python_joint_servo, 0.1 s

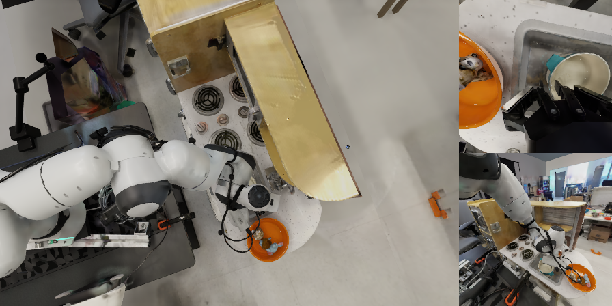R joints 7 80 -17 -82 43 155 -51, 603 -126 50, 0 0 -100, -24 97 0, 32. Camera 511 -135 1370, 5 16 -99, 96 -30 0
arm.servo_j([0.115, 1.392, -0.304, -1.425, 0.748, 2.701, -0.886])
arm.gripper.move(0.032)

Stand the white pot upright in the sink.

arm.servo_j([0.117, 1.382, -0.306, -1.435, 0.745, 2.694, -0.886])
